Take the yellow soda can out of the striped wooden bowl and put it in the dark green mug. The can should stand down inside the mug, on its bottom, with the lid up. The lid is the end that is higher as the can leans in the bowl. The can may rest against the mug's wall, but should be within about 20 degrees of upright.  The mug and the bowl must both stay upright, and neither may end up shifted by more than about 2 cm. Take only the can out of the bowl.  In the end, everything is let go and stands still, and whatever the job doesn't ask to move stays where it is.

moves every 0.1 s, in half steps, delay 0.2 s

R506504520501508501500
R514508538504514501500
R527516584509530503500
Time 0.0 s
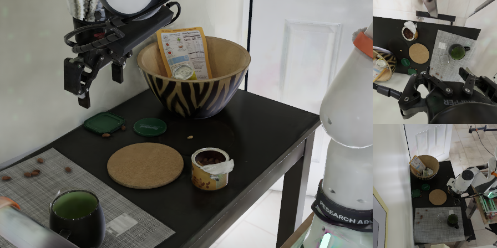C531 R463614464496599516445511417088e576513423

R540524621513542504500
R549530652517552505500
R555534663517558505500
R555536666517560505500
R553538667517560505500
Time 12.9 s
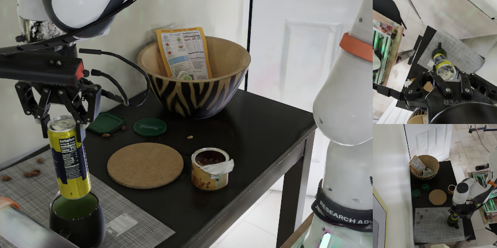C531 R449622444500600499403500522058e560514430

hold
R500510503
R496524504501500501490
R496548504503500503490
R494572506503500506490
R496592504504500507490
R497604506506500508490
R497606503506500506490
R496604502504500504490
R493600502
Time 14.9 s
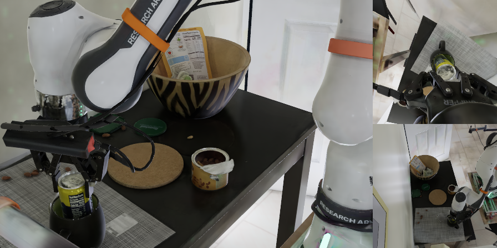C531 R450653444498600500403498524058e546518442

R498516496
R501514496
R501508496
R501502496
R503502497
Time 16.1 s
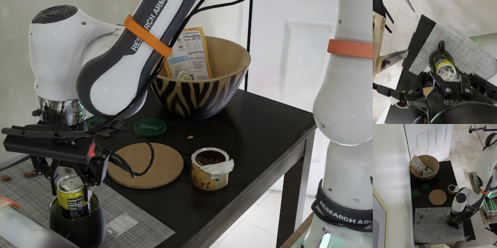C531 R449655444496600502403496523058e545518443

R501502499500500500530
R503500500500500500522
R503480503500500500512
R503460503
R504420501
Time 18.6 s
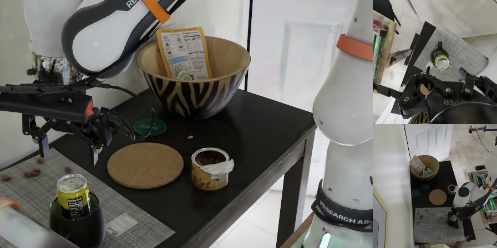C531 R450636444496600502403496522088e557514432

hold
hold
hold
hold
hold
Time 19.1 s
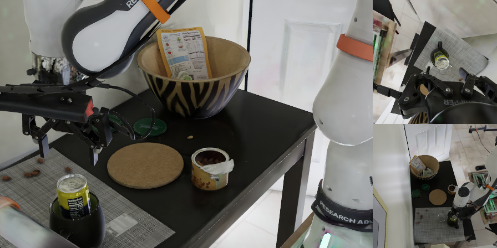C531 R450636444496600502403496522088e557514432

hold
hold
hold
hold
hold
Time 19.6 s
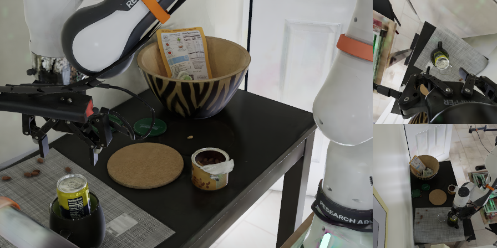C531 R450636444496600502403496522088e557514432

done
